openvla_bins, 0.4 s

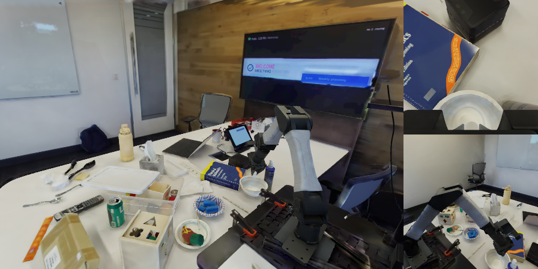R 293 220 1092, -11 59 80, 99 -2 15, 20. Camera 678, 4 -94 -34

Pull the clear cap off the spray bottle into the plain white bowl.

127 145 134 129 127 128 51
